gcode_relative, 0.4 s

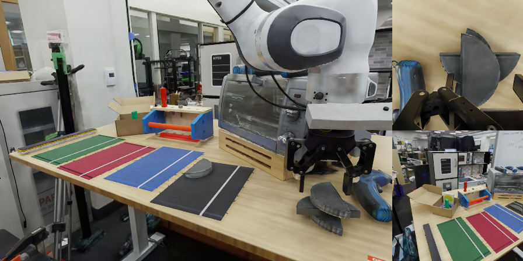R 459 -378 55, -1 2 -100, -36 93 2, 72. Camera -16 -410 305, 81 52 -28, 53 -85 -5

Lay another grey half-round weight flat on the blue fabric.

G91 G1 X0.6 Y0.4 Z-0.3 A0.0 B0.0 C0.0 S71.6
